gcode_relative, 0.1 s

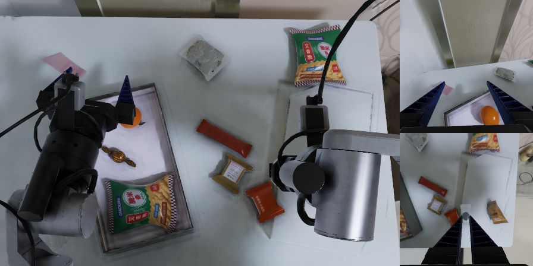R 360 -133 103, 31 0 -95, 1 -100 0, 18. L 534 232 107, 95 -12 -28, -13 -99 -3, 103. Camera 189 38 913, 28 0 -96, 2 -100 0

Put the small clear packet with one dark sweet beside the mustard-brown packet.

T1 G91 G1 X-7.5 Y10.8 Z-0.2 A-0.3 B0.0 C1.8 S4.0
